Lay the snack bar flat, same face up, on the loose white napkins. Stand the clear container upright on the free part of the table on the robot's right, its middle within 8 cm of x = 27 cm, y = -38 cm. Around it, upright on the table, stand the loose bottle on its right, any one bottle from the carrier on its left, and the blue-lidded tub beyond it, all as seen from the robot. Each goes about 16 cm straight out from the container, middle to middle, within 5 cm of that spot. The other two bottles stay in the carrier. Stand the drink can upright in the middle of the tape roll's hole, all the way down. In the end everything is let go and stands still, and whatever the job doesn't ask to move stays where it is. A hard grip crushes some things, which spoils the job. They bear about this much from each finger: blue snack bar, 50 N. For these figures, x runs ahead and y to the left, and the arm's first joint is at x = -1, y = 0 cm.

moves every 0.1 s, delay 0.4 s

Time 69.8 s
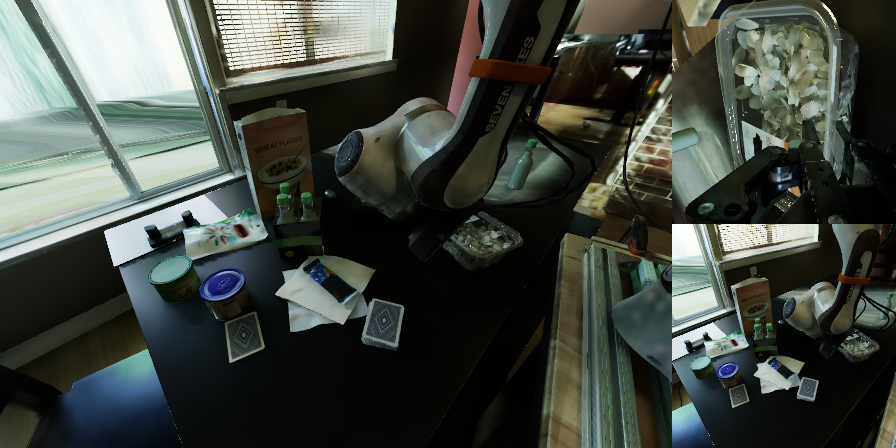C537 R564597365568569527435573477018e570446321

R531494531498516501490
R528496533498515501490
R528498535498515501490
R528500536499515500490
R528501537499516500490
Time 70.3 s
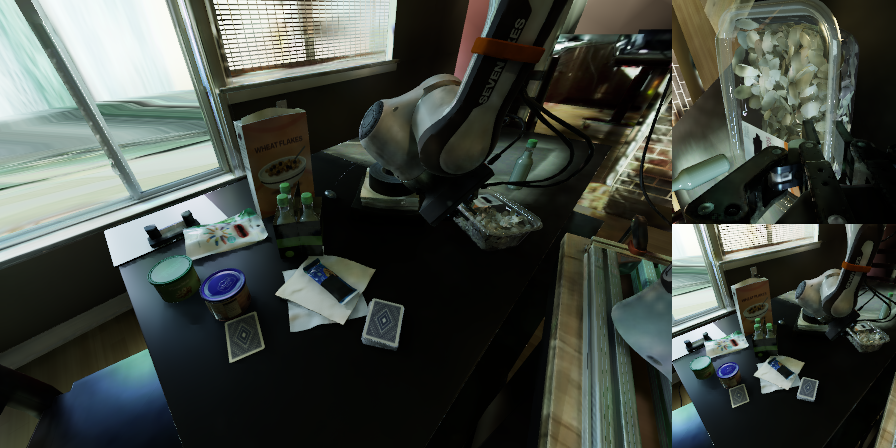C537 R579592378572569513432573489018e576444326

R528501537499516500490
R528501538498515500490
R528500539498515500490
R528500539498515499490
R528500539499515499490
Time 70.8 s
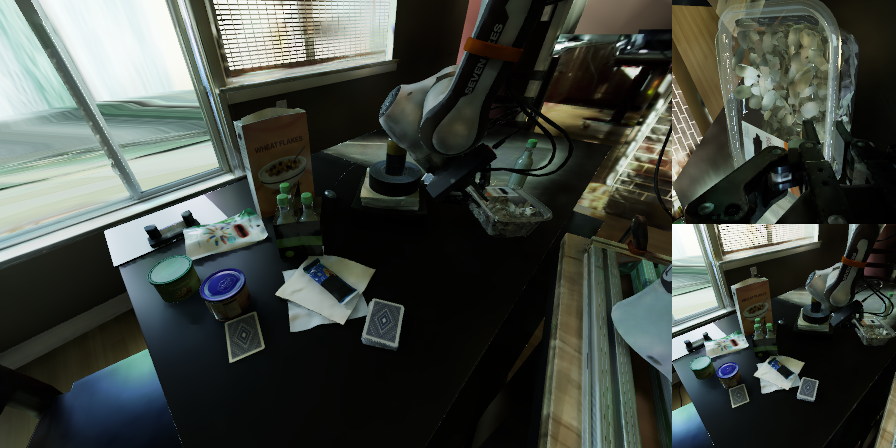C537 R591592390572570499430572503018e579446334

R528500539499515499490
R528500540499515499490
R528500541499515500490
R527500541499515500490
R518500531499511500490
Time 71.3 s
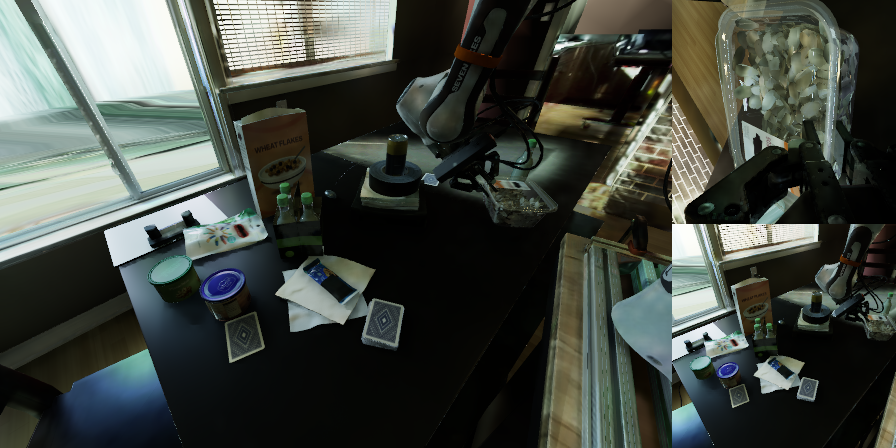C537 R603593403570570485432572516018e581452343

R515504528498509499490
R511507524498508499490
R510509523498508499490
R507507520499506500490
R504508516499504500490
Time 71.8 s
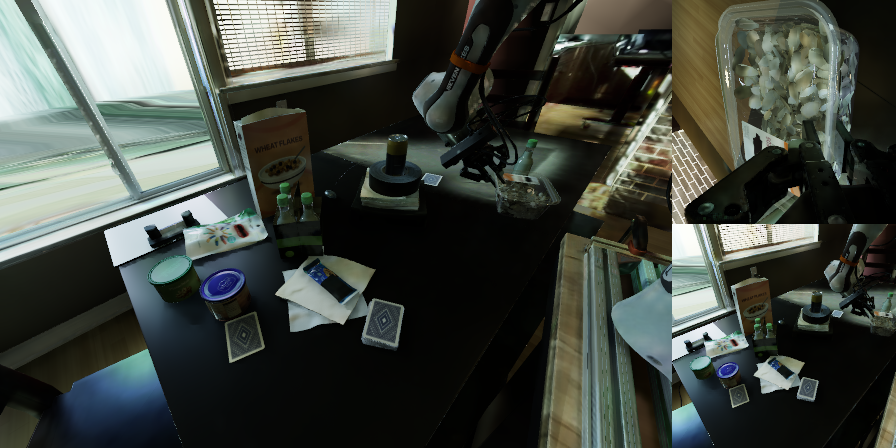C537 R615594415566570473436571528018e584459352

R501508511
R499508508
R498507507
R498506507
R498506508
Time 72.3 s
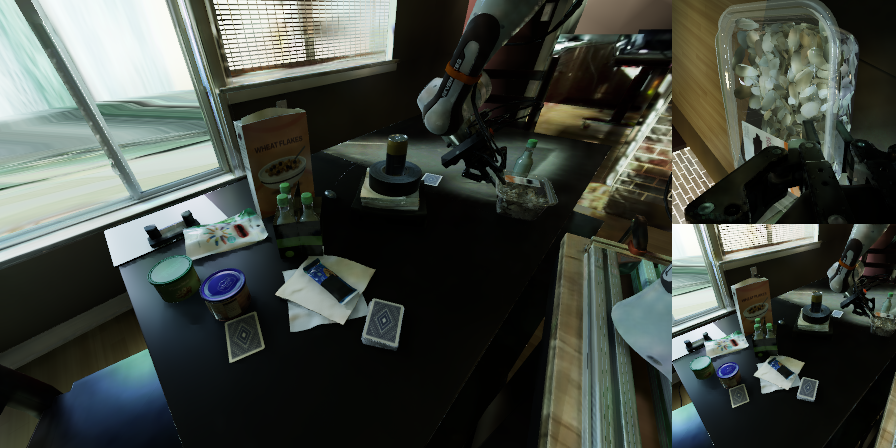C537 R619598420564570467438572532017e585466358

R498506508
R498506508
R498503508
R498503507
R498503507
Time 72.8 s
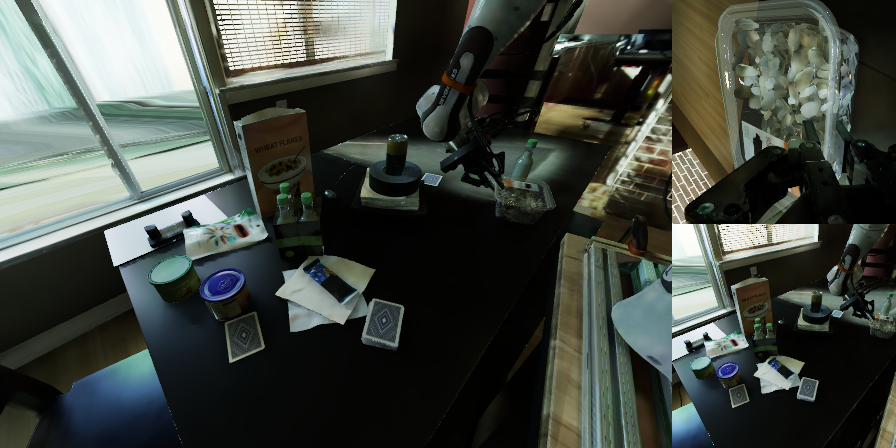C537 R620602421564569466439573532017e584469360

R497503507
R497503507
R497503507
R498503506
R499503504
R499503503
R499503502
R498503501
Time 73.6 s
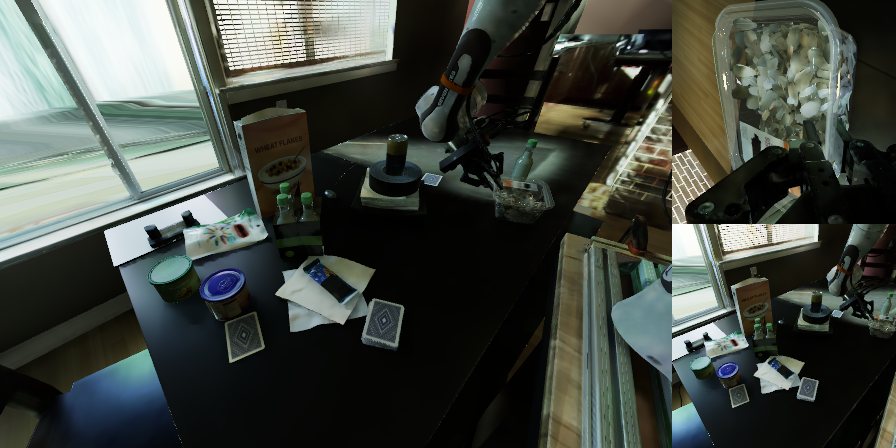C537 R619602422564569466439572532017e584470360

R498503500
R498503500
R498503500500500500540
R498503500500500500540
R498503500500500500540
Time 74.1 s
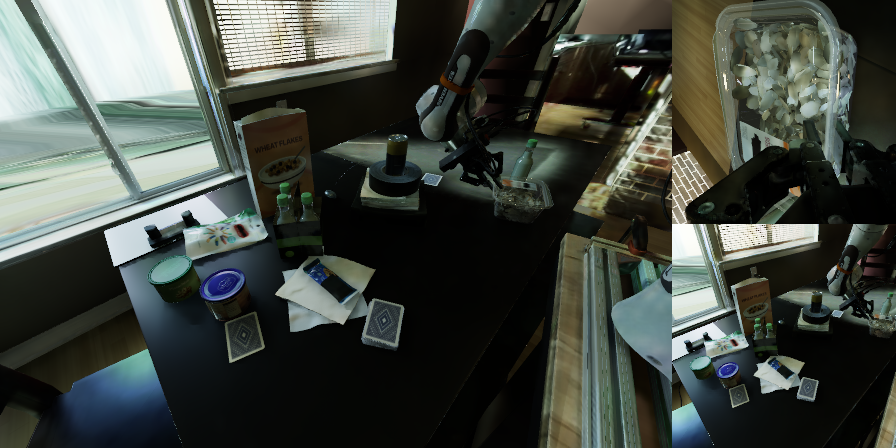C537 R620602422564569466439572533016e584471361

R498503500501500500540
R499502500501500500540
R499499500501500500540
R499497501501500500540
R499497501501500500534
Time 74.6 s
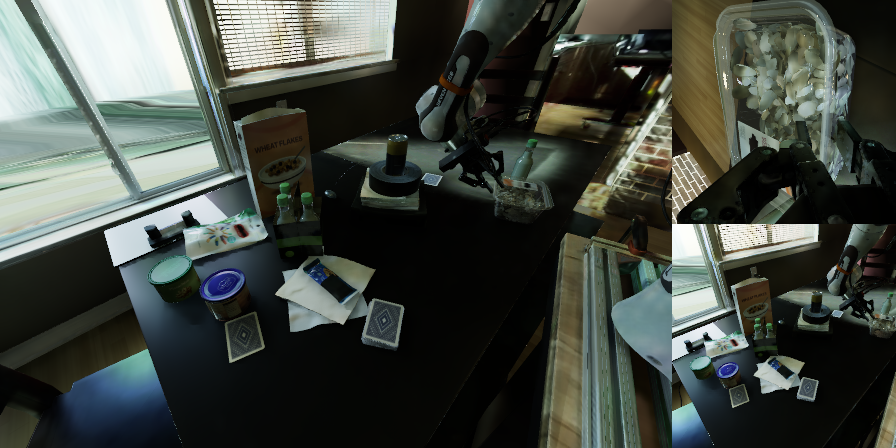C537 R619603422563569465439572532032e584471361

R500497500501500500526
R500498499501500500517
R500498499501500500508
R500498498
R500498497
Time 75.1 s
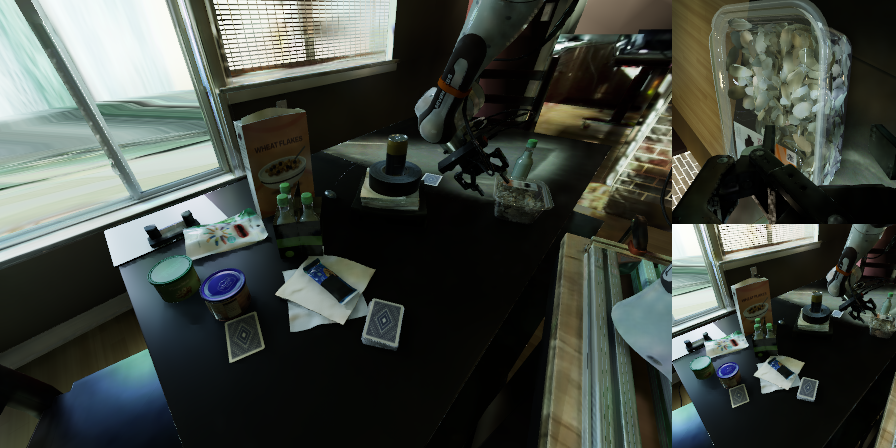C537 R619604423564569466439572532076e583472361

R500498497
R500499497
R500498497
R500498498
R500498498
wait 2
R497495502
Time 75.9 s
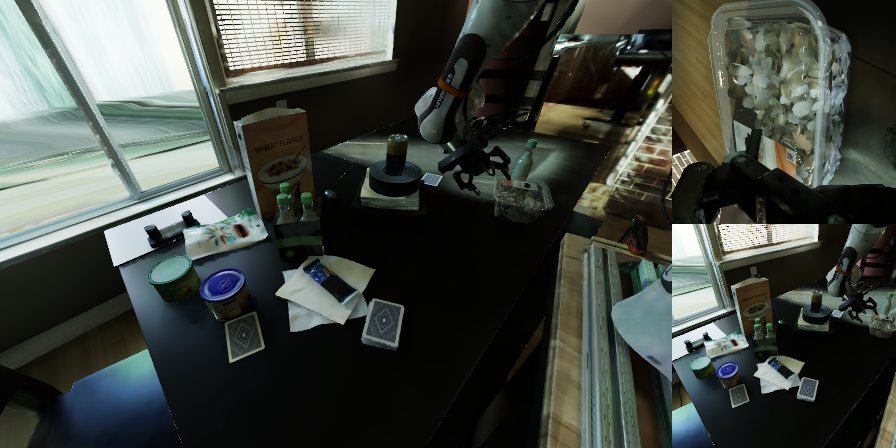C537 R619603423564569466439572533089e583472361

R493489505
R485481506
R479473507500499500500
R472470497500497502500
R466470488500494503500
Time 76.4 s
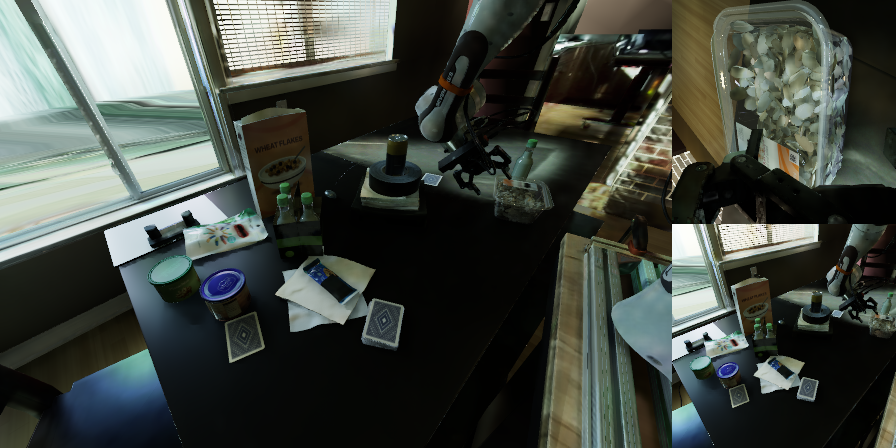C537 R619603422563570466439572533089e583470360

R464475476501492505500
R464479467501490506500
R466483464503489507500
R468485463504488507500
R469486464505487507500
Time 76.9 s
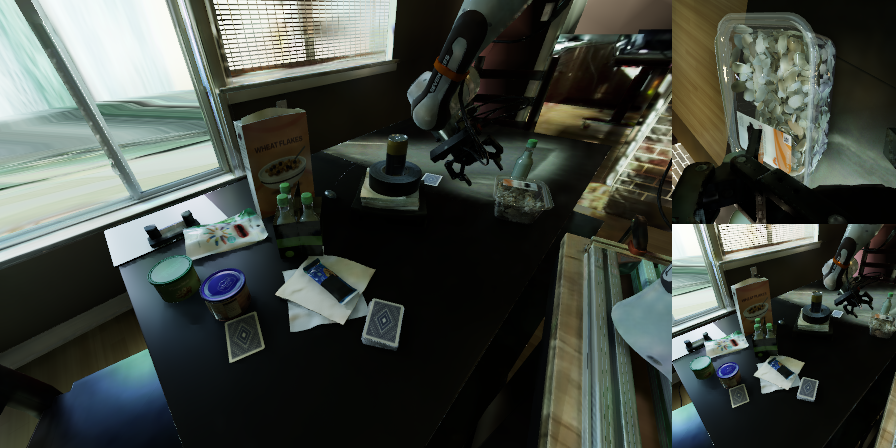C537 R610595424563573471435569533089e582465355

R468487465505487507500
R467489466505487507500
R467492468505487507500
R467495469505487507500
R467497471506487507500
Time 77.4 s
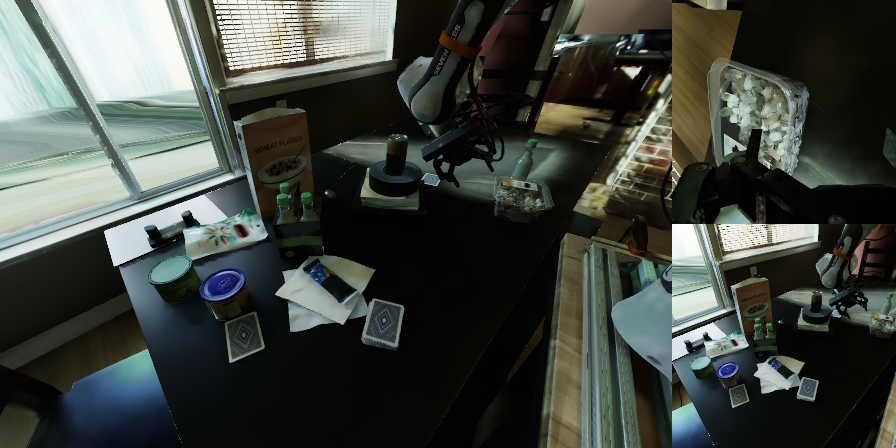C537 R595590411559579482425561526089e582452344

R466497472506487507500
R465498473506487507500
R464497474506487507500
R464497475506487507500
R464497476506488507500
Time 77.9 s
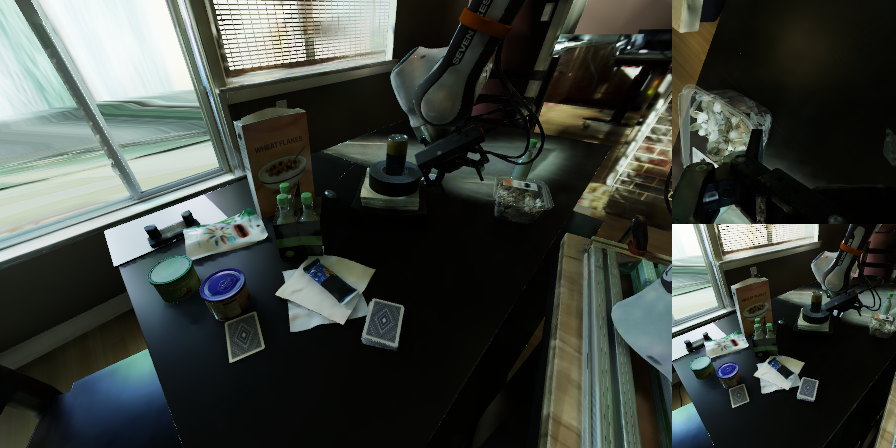C537 R581590399552585496416552517089e584443333

R463497477506488507500
R463498478506488506500
R462498478506487506500
R461498479506487506500
R460499479506487507500
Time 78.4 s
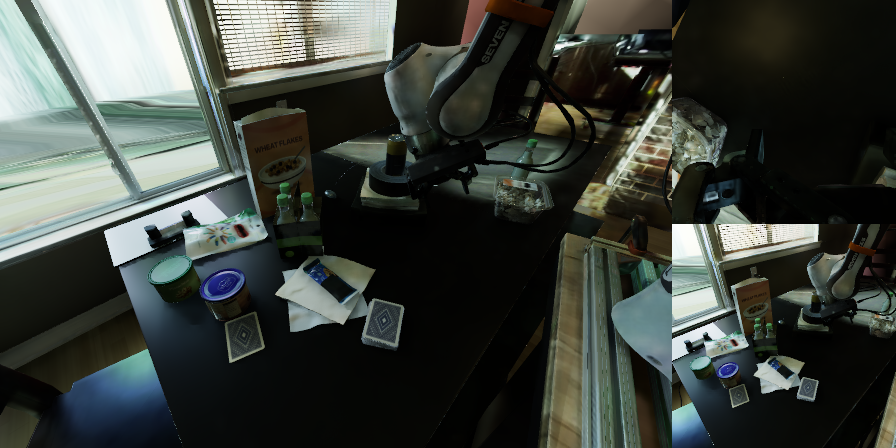C537 R566591387543590509410542507089e586439325

R460498481506488507500
R460499481506488507500
R459499482506488507500
R458499482506487506500
R457499483507487506500
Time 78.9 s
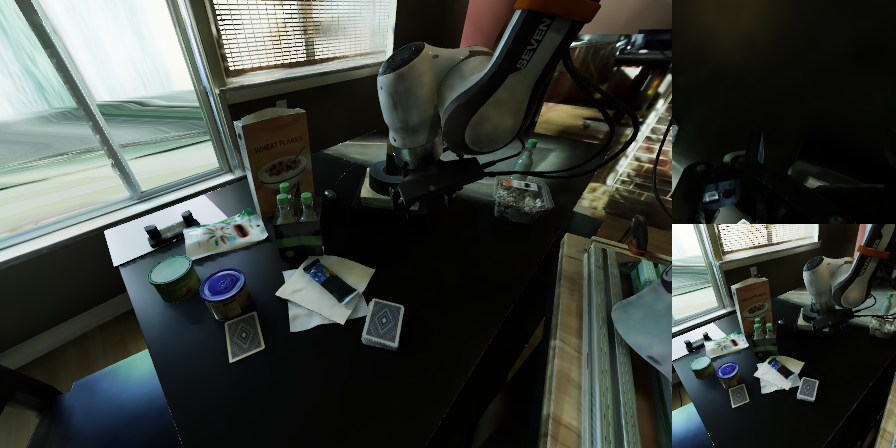C537 R552592375531593520406533494089e586437320

R456499484507488507500
R455501484507488507500
R455502485506488507500
R454504486506488506500
R452505487506488506500
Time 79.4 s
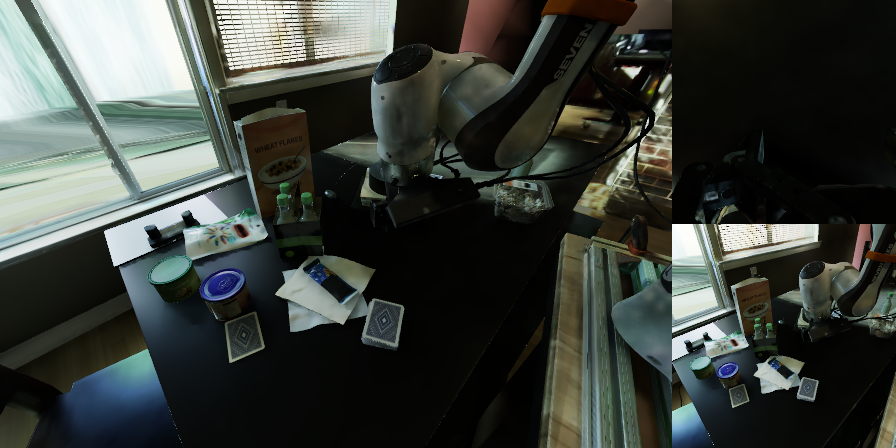C537 R536592365518594530405524481089e584437316

R449507489507488506500
R446508490507488507500
R445510490507487507500
R444510491507487507500
R443511492508488507500
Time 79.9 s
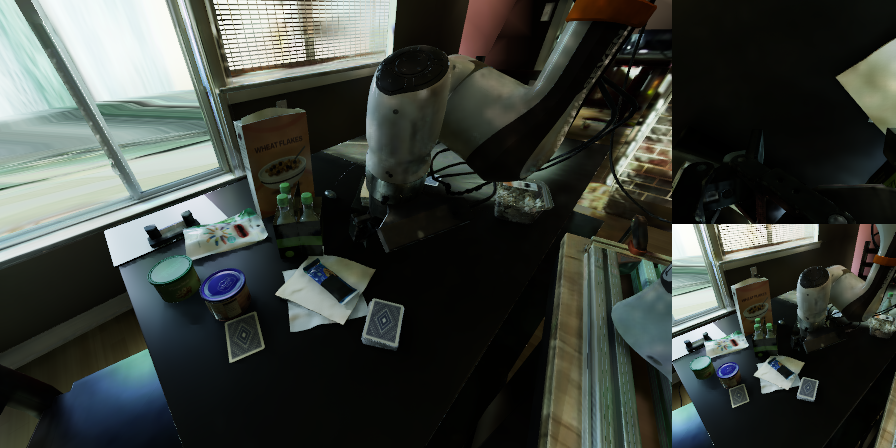C537 R522591355503593537406516468089e581437312

R442510492508488507500
R441511491507488507500
R440511491507487507500
R440511491507487507500
R439511491507487508500
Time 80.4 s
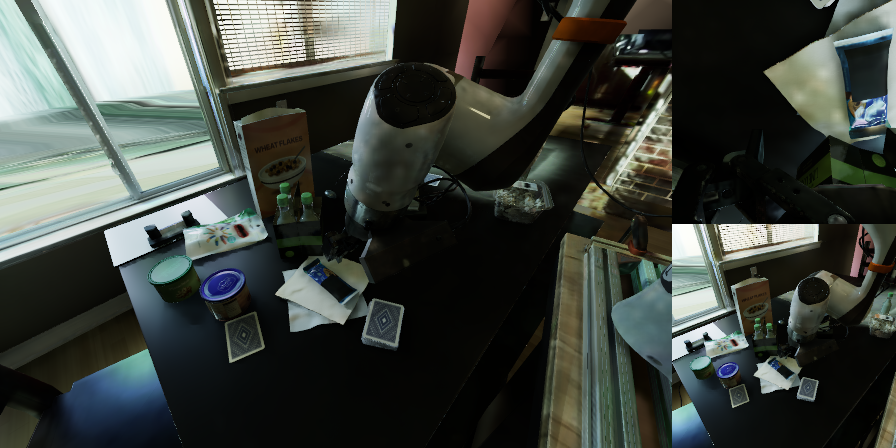C537 R507592346488590542411509455089e575440309

R438511490507487508500
R438511490507488508500
R437511490507488508500
R437511491508488508500
R436511492509488509500
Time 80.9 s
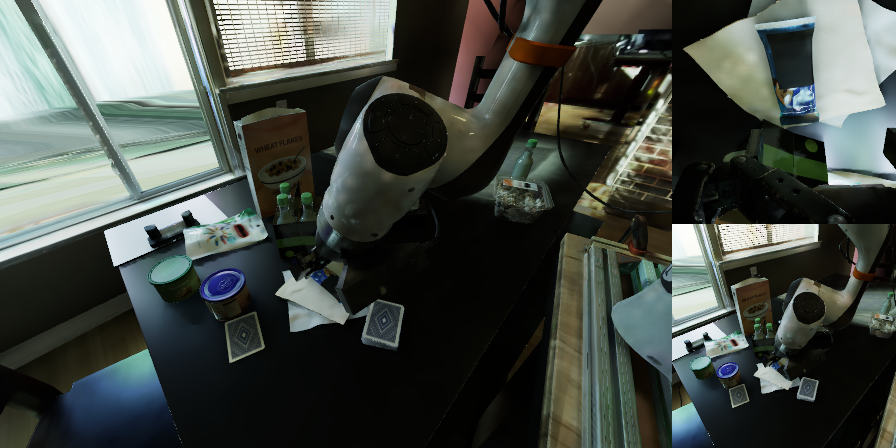C537 R490593339473585545418505443089e567444306

R439511494509489509500
R449510497507491507500
R454509499506493506500
R458508501506493506500
R460507502506494506500
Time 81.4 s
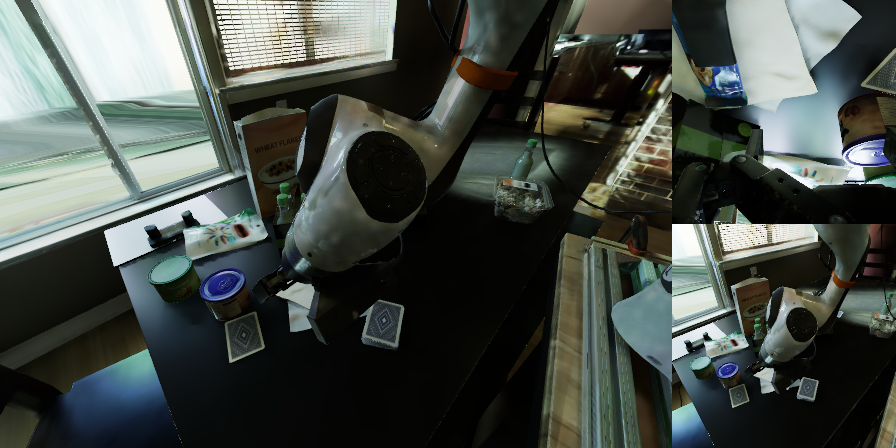C537 R473594331459580544428501431089e561449304

R464507502506495505500
R467507503505496505500
R472506504505497504500
R474506505505497504500
R474506505505497504500e489515508
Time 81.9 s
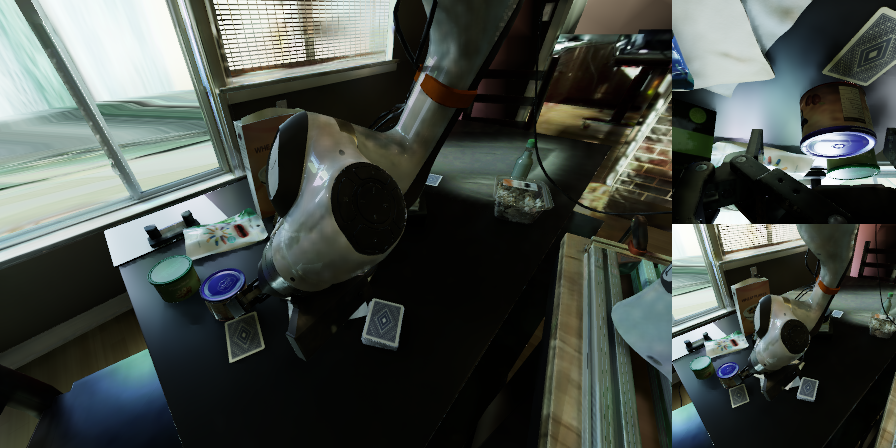C537 R463595328451576543434499425089e556454303

R474506504504497504500e489515509
R474506504504497504500
R476506506503497504500
R478506508503498503500
R481505509503499503500
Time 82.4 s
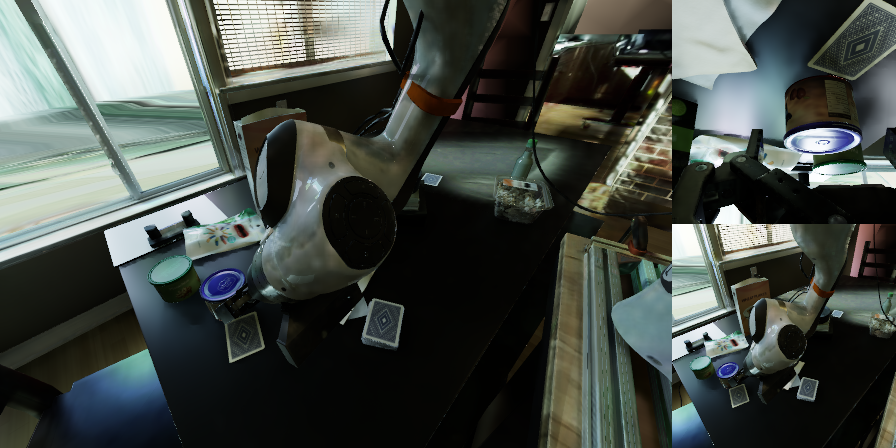C537 R458596326448574542437500423089e554456303

R482505509503500502500
R484505509503500502500
R484505509503500502500
R485506509503500502500
R487506508
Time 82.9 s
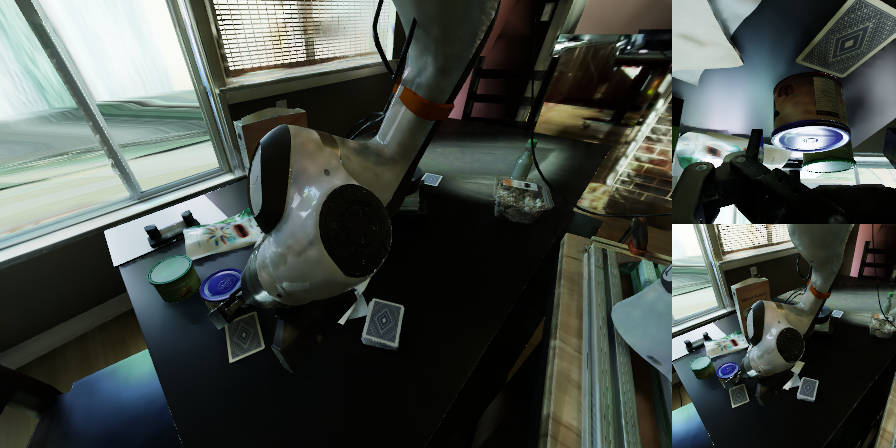C537 R456596325446573542438499421089e553457304

R490505505
R494503503
R497500501
hold
R502497499
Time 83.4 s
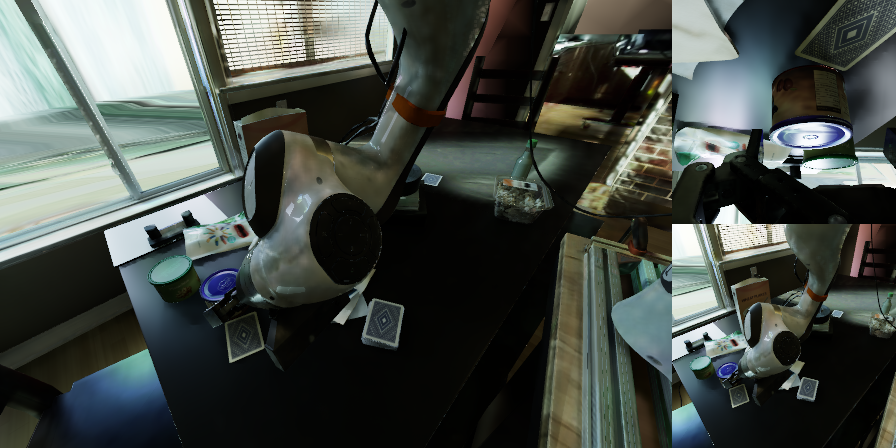C537 R453597327445571543438500422089e552459304

R502497500
R503497500
R503498500
R503497500
R503497500
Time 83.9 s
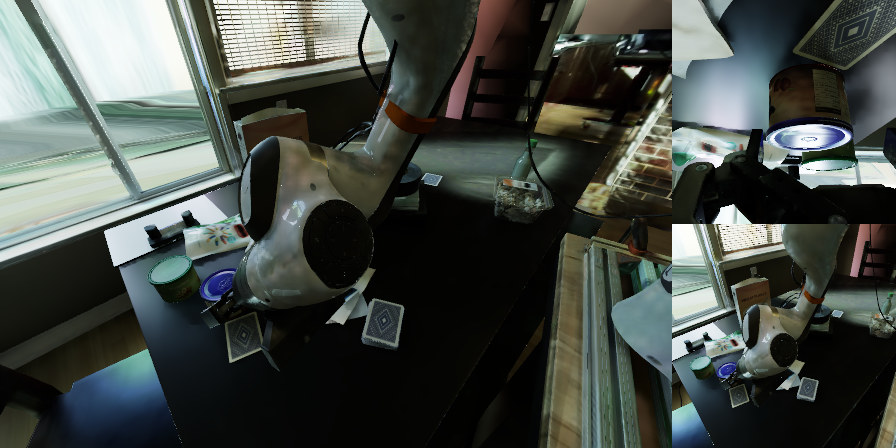C537 R451598328444571543438500421089e551460305

R503498500
R503498500
R503498500
R503498500
R502498500
R501498500
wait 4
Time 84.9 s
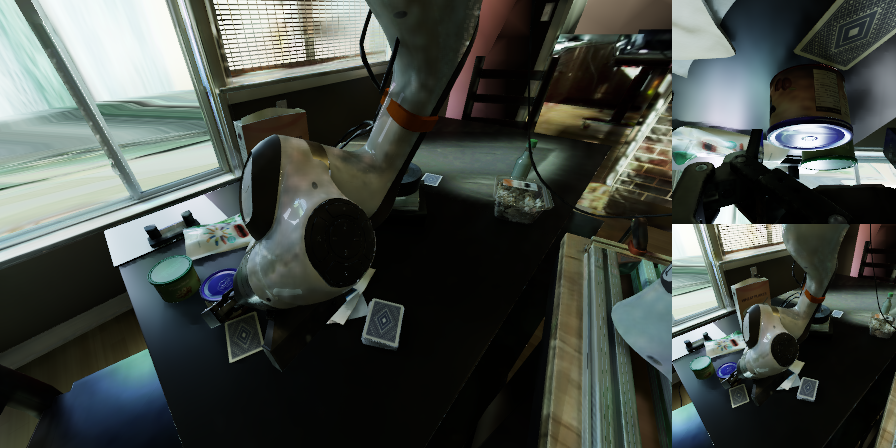C537 R452597327444571543438500421089e551460305

hold
R495514505
R490527509
R484539514
R478546515
R477543512e477542519
R474536511e480539520
R473528510
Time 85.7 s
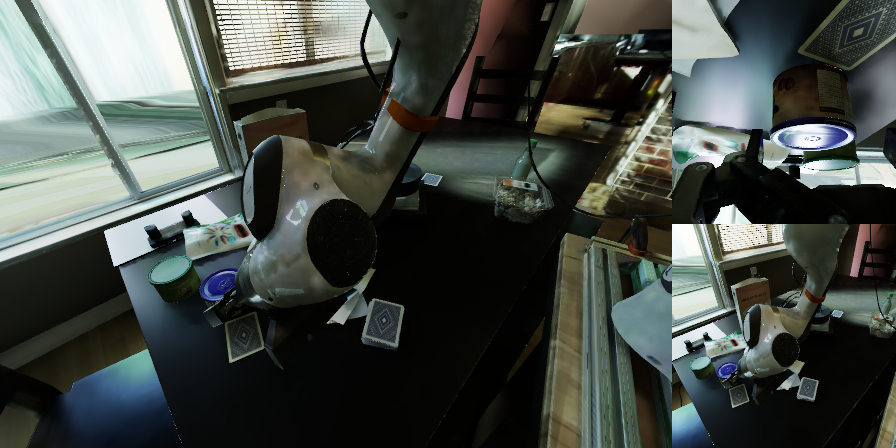C537 R452598329445571544439501421089e551461306

R473521511
R475517510
R478516506
R482516503
R485517502
